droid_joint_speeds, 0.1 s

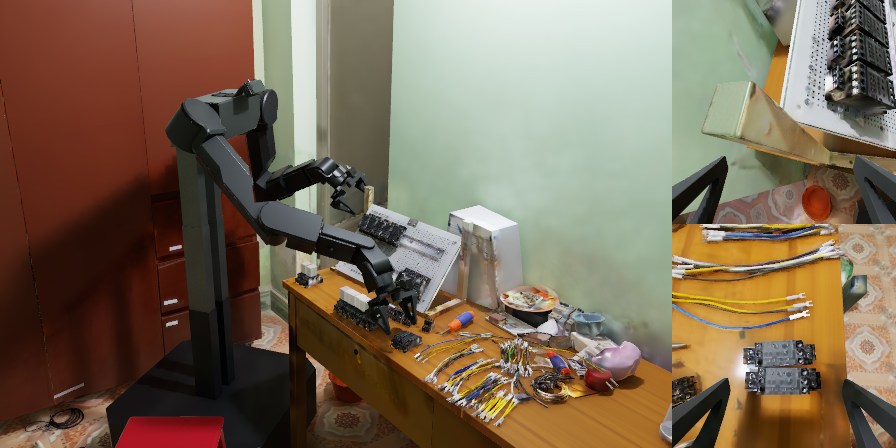R joints -49 10 49 -34 -62 -47 25, 641 -291 51, 53 -37 -77, -56 -83 1, 88. L joints -5 -19 -5 125 2 -14 -66, 373 216 205, 78 -3 -62, -35 -85 -39, 99. Camera 970 -1741 874, -31 89 -34, 94 33 0

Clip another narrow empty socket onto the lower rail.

[0.00, 0.00, 0.00, 0.00, 0.00, 0.00, 0.00, 0.13, 0.00, 0.00, 0.00, 0.00, 0.00, 0.00, 0.00, 0.01]
